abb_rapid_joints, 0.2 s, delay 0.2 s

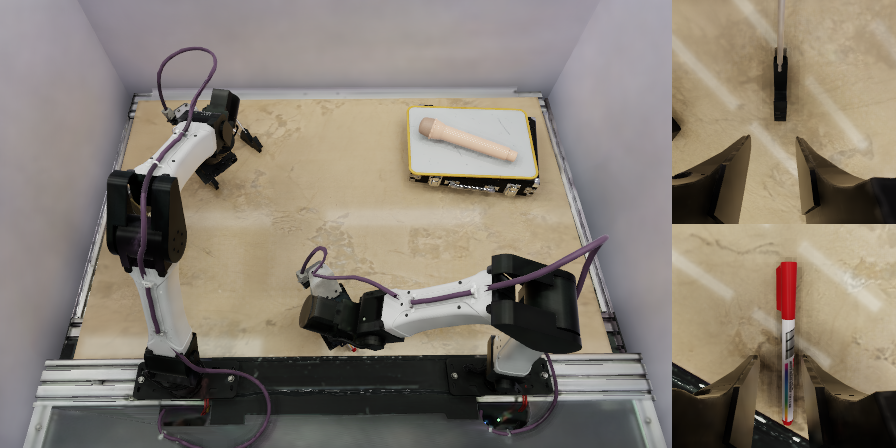R joints 80 95 49 -18 22 39, 103 16 23, 44 32 -84, 58 -81 0, 34. L joints -9 116 92 -46 -30 -51, 448 296 83, 36 45 -82, 74 -67 -5, 38. Camera -172 12 959, 48 0 -88, -1 -100 0
T_ROB_R: MoveAbsJ [79.9,95.4,49.1,-18.4,22.5,39.1], vmax, fine, tool0;
T_ROB_R: g_MoveTo 34.0;
T_ROB_L: MoveAbsJ [-9.2,116.3,92.4,-46.5,-30.1,-50.8], vmax, fine, tool0;
T_ROB_L: g_MoveTo 37.7;

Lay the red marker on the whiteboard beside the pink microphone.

T_ROB_R: MoveAbsJ [78.8,97.6,46.5,-13.0,21.2,37.6], vmax, fine, tool0;
T_ROB_R: g_MoveTo 34.5;
T_ROB_L: g_MoveTo 37.9;
